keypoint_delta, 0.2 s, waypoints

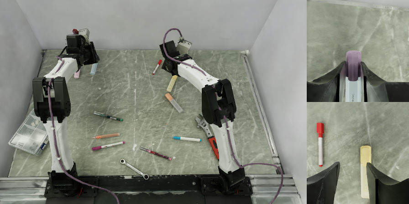R 121 864 729, 20 68 71, 91 14 -39, 44. L -268 858 779, 19 58 79, 96 -27 -3, 23. Camera 950, 2 85 52, 100 -3 0

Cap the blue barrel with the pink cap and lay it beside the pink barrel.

R507523517519520481514500488 L484514522445511506488492503
